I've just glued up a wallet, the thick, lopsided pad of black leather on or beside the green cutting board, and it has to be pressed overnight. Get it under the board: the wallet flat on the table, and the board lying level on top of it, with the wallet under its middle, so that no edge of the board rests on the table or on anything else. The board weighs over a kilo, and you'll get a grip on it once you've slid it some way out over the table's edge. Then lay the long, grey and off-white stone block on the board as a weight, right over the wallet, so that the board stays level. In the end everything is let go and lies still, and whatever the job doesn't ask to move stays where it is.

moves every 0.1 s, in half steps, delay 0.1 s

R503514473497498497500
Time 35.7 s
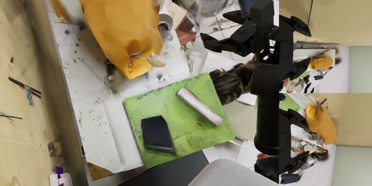C576 R548694352446556563576500565093e586691241 L422596288483582555595499530093e450547181

R506530447493498492500
R505536439491496492500
R502534439491494492500e540498457
R508536437492496491500e541496453
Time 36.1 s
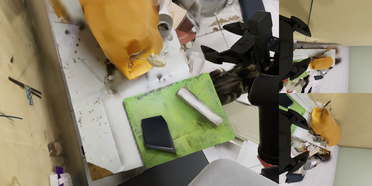C576 R549700341448562558575500566093e590691234 L422596288483582555595499530093e450547181

R507534438493496492500
R507536438492496494500
R507538438492496491500
R505536439492496491500
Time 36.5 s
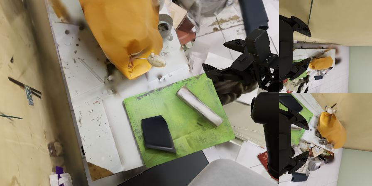C576 R551707329450568554573499568093e596690224 L422596288483582555595499530093e450547181

R505536437491496492500
R507536435491496492500
R507534438492498494500
R505534439493498492500e526482451
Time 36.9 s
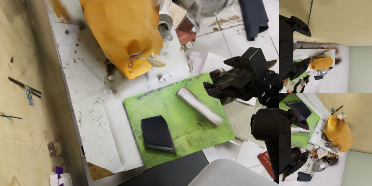C576 R553714316453573549571500570093e600688214 L422596288483582555595499530093e450547181

R504536435492496491500e530478452
R507536435491494492500
R507536438491496492500
R507536438491496492500
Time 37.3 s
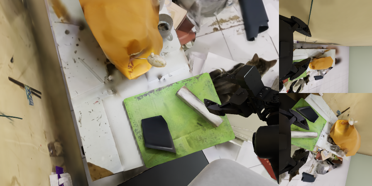C576 R554721304456579543570499572093e604684205 L422596288483582555595499530093e450547181

R504532441492496494500
R504520462496498495500
R501516467495498497500
R502516469e518484484
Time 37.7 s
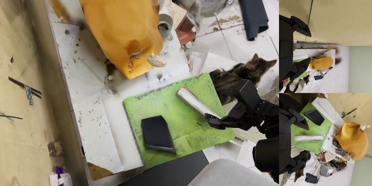C576 R555726295458582539568500573093e606680197 L422596288483582555595499530093e450547181

R502516472497498497500
R506512476496498495500
R503508482
R501506486
